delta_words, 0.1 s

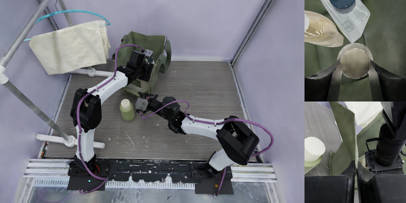R -60 683 456, -84 -1 55, 38 -73 57, 3. L -35 760 644, 36 62 70, 89 0 -45, 47. Camera 909, 0 86 52, 100 0 0

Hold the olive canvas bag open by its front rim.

R right 0 close 3 L right 1 down 7 near 4 tipnear 1 tipleft 1 close 46
